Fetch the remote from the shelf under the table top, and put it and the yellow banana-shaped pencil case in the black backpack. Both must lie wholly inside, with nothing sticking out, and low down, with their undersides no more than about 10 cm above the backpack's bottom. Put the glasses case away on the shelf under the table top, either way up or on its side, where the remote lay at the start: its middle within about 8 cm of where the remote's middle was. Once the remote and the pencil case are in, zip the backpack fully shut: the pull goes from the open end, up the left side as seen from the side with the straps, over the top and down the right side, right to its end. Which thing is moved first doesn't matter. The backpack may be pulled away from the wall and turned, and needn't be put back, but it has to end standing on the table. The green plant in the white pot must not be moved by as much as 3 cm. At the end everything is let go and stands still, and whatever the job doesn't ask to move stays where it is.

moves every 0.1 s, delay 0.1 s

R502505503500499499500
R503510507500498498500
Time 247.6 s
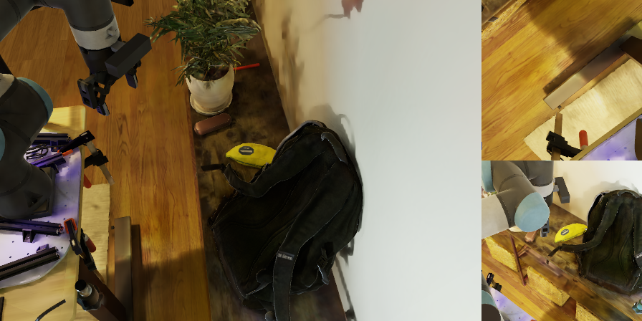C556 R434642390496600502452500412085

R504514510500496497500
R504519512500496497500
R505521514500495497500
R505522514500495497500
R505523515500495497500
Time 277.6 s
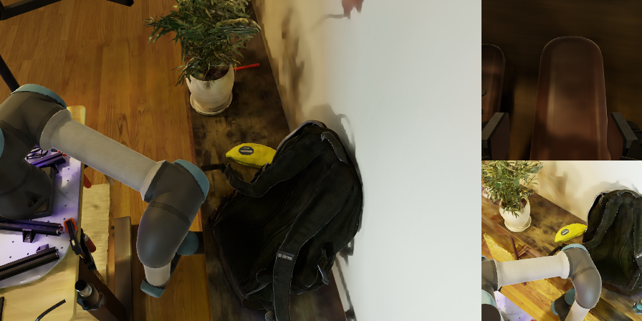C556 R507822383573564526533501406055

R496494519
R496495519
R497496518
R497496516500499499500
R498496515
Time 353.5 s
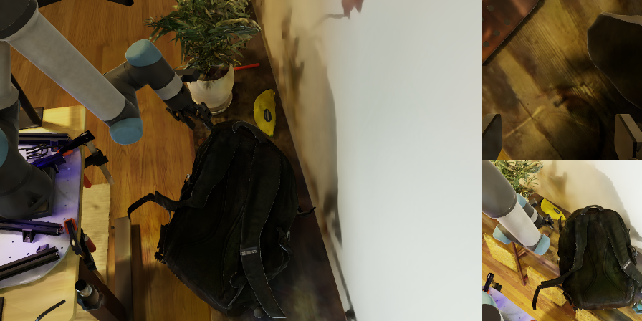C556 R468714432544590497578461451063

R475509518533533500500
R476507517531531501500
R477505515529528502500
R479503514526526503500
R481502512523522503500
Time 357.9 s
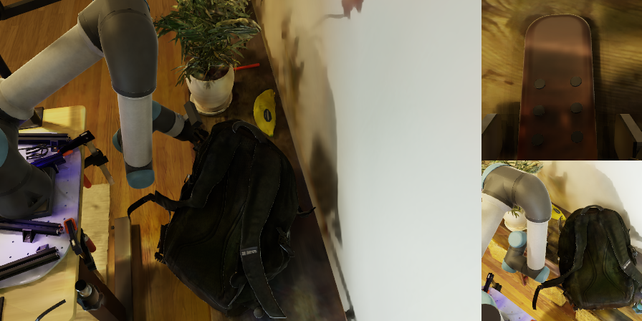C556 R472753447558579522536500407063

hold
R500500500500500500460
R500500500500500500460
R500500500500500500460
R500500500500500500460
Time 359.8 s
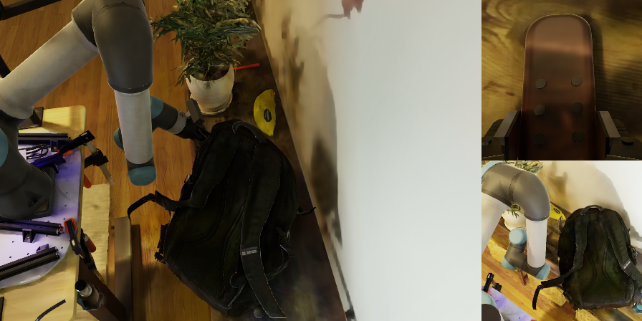C556 R474750448556580521534500406041

R528434511500508506490
R526422511500509507490
R521413510500509507490
R515405508500509508490
R508400505500510508490
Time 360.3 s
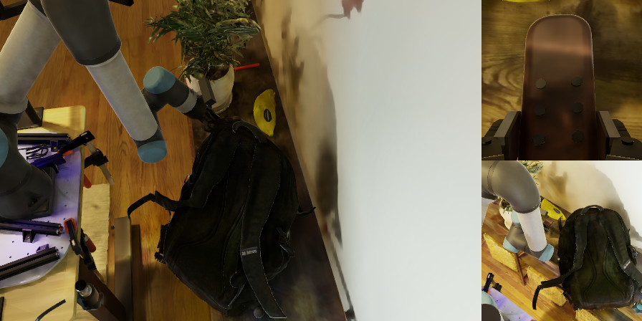C556 R482731451552584517526503404041

R500398502500510507490
R492399500499510507490
R486403497499509506490
R482411495499508506490
R480422494499507505490
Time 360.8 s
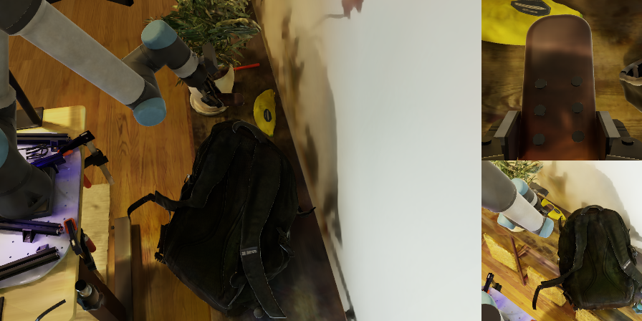C556 R481699451546588511515504401041

R481436494499506504490
R484452495500504502490
R489468497500503501490
R494481498
R498489499
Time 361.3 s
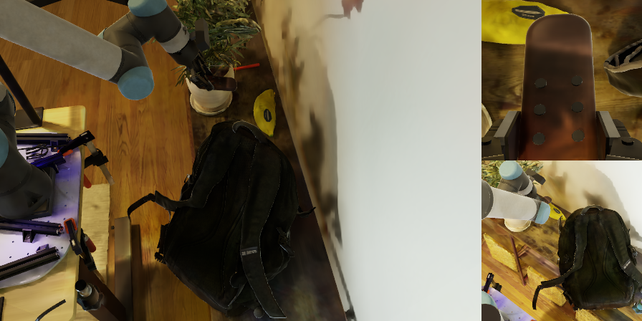C556 R476685450543590508510504401041

R500493500
R501495500
R501496500
R501497500
hold
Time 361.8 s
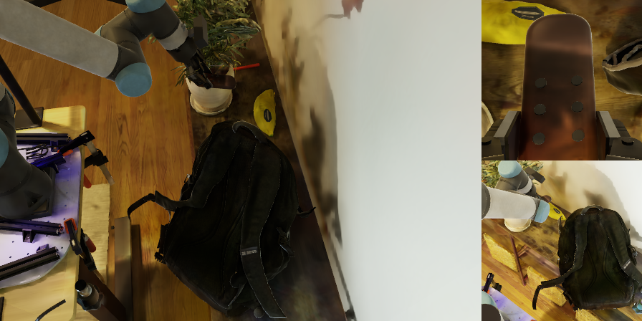C556 R476683450543590508510504401041

hold
hold
R503501499499501501490
R512504495498505503490
R524509489497510506490
R539515480494517510490
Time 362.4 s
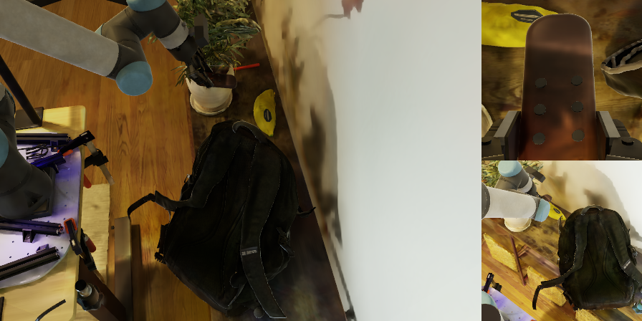C556 R477682449543590507508503400041

R552520471492524513490
R563524461489529516490
R570526452486534518490
R573527444484537518490
R573526438481538518490
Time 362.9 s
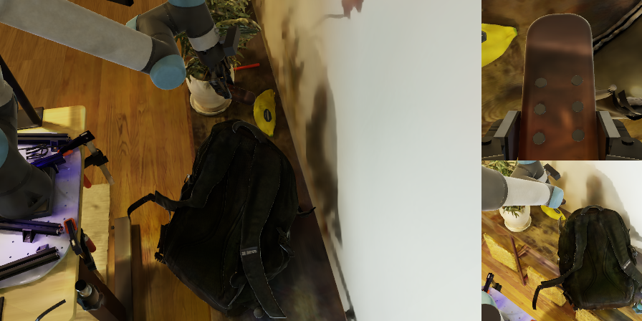C556 R495688439528595487480492402041

R569525434480538518490
R563523431479537517490
R556520432478534515490
R548517435479530513490
R539514441481526511490
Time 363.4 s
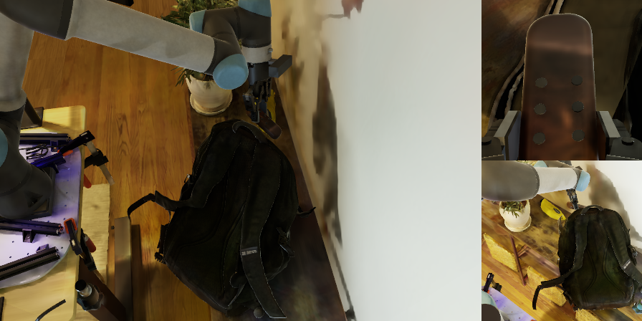C556 R513693422504593463451470418041

R530511451484521509490
R521509463488515507490
R513507475492510505490
R507506485495505503490
R503506492497503502490
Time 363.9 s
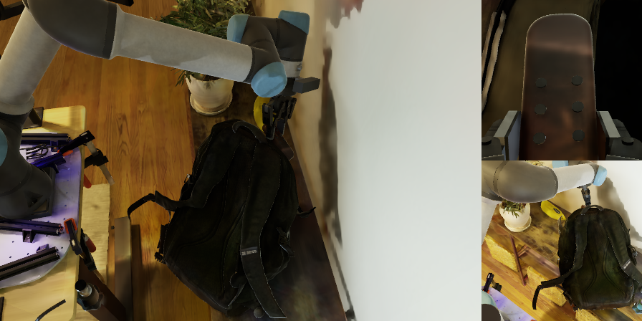C556 R522695408488586450439454435041

R501506496
R500505497
R499505498
R499505498
R499504499
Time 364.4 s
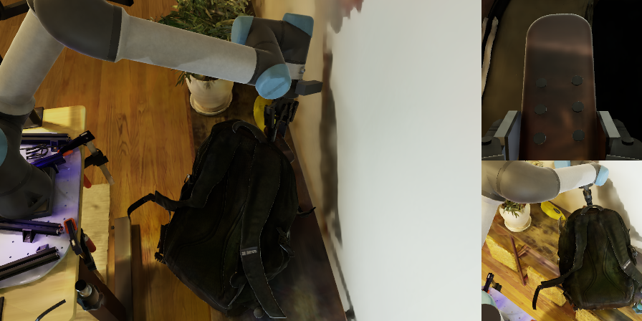C556 R523696407486585449438452438041

R500502500
R500501500
hold
hold
hold
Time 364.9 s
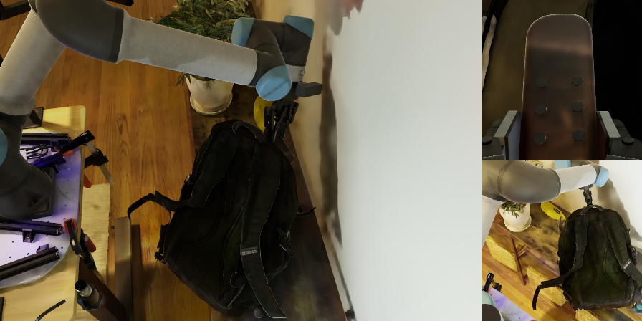C556 R523697407485585449439451438041

hold
R489516486501505506490
R463550457504518519490
R433578432505531531490
R437571439505529529490
R435565444504529528490
R453543464503520520490
R469527478502513513490
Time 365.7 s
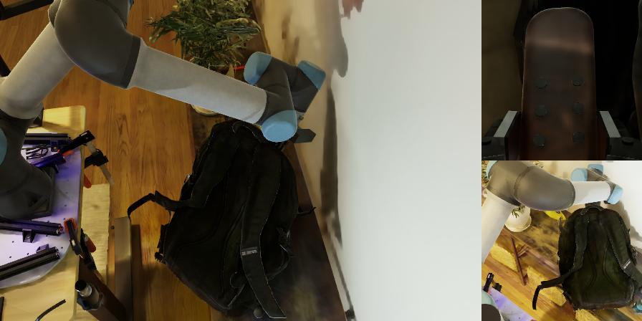C556 R509714391455579460438439450041

R481516488501507508490
R489509495501504504490
R493505498500502502490
R495504499
R496503500
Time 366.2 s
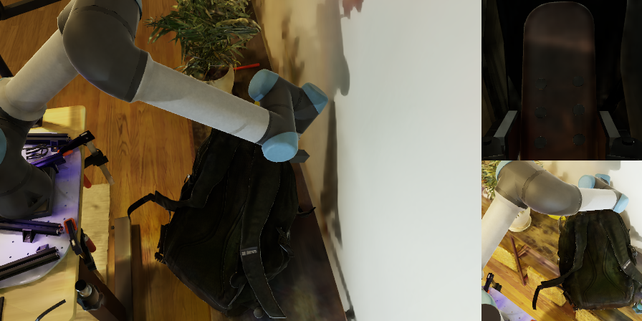C556 R503718387445576465439435455041

R498502500
R498501500
hold
hold
R499501500500500501540
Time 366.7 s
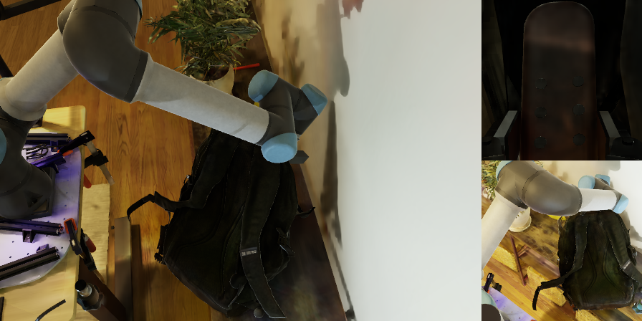C556 R503719387444575465439434455041

R499501500500499501540
R499501500500499501540
R500501500500499500540
R500501500500500500540
R501500501500500500526
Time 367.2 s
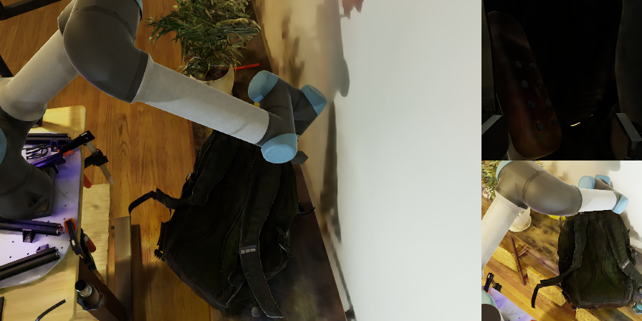C556 R502719387444575465440434455065

R501499501500500500514
R502499501
R502498500
R502498500
R502498500
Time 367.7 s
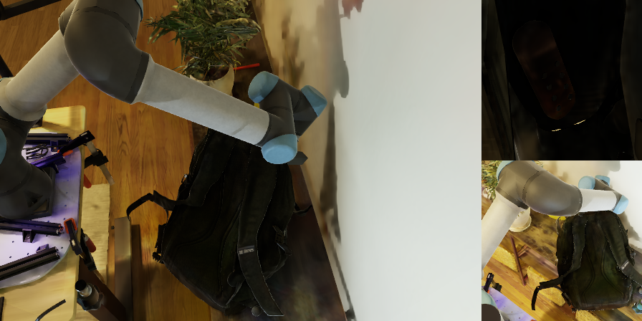C556 R502719387443575465440434455085

R502498500
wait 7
R514489511500493494500
R543461536498480481500
R569427565496468468500
R563431560496471470500
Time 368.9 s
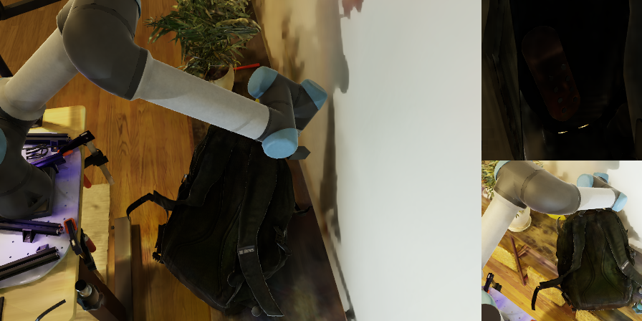C556 R506716390450578461439437452085

R559426562496472471500
R539446544497481480500
R524463529498488487500
R513478516499493493500
R507487508499497496500
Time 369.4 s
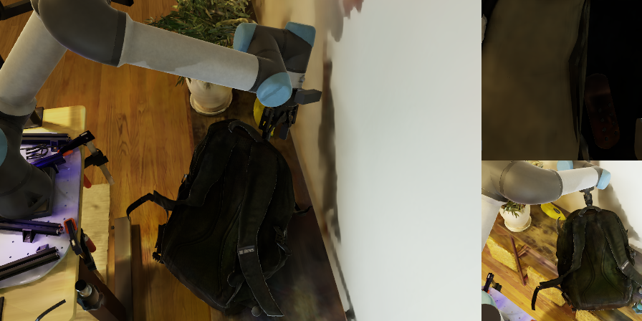C556 R521699405482585450439451438085

R504493504
R502495502
R501497501
R501498500
hold
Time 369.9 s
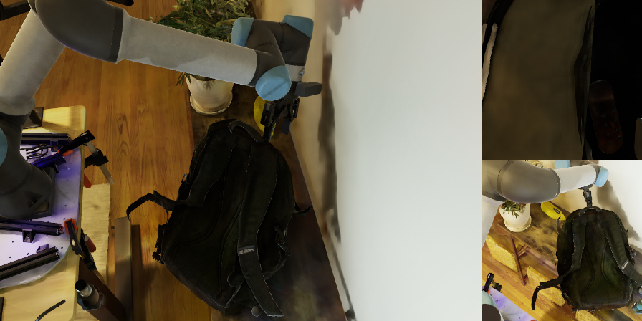C556 R523696407486585449439452437085

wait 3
R499501500501500501500
R499503502501498502500
R500505505503495503500
R500508508504492504500
R500512513506488506500
R500515517508484508500
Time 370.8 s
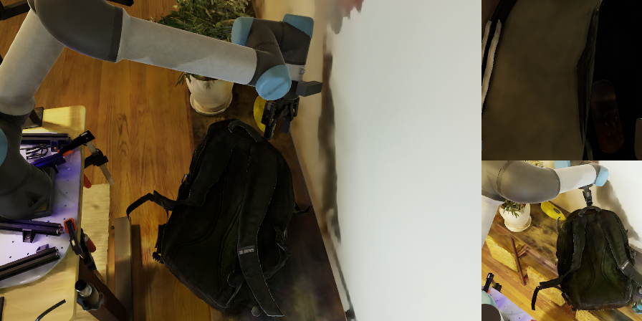C556 R523696408486585450441452435085

R499520521509480509500
R499523525511476511500
R498526529512473512500
R498529532513470513500
R498530535514467513500
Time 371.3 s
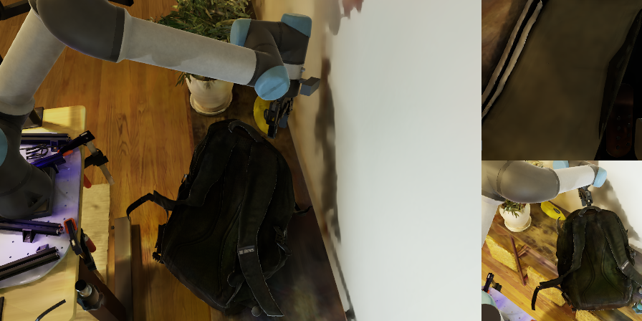C556 R524700414489589456461455420085

R498532538515464513500
R497533540516461513500
R497533542516459513500
R496533543516457512500
R496533545516455511500
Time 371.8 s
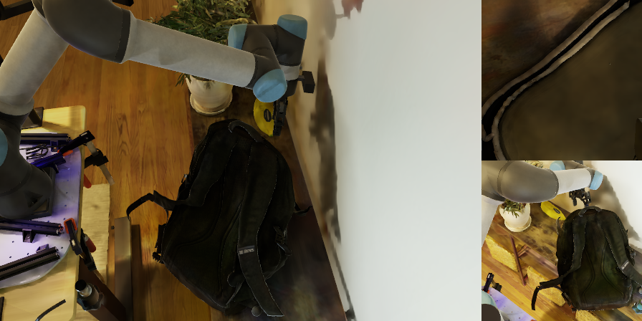C556 R524708426492595468503469405085

R495533546516454510500
R495532546516453509500
R494531546516453508500
R494530546516452507500
R493529546515452505500
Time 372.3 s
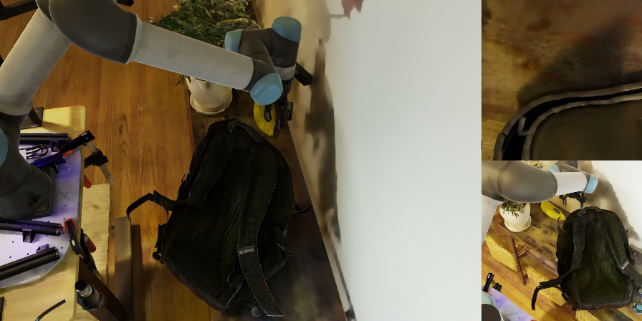C556 R524715439495598481546485412085

R493527545514453504500
R492526544514454503500
R492524542513456502500
R491523540512458501500
R491521538511460500500
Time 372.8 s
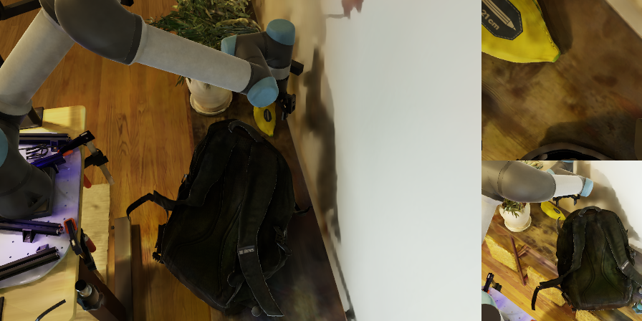C556 R524721452499600494582498443085

R491520535510462499500
R491518532510465499500
R491517529509469499500
R491515525507473499500
R492514521506477499500
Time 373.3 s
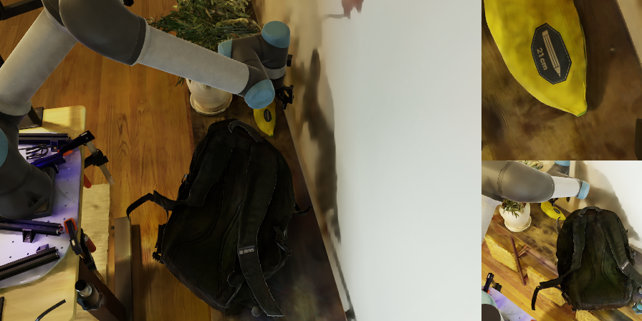C556 R522724462500600505597501477085

R492513517504482499500
R493511512503487499500
R494510507502492500500
R494509504501495500500
R495508502
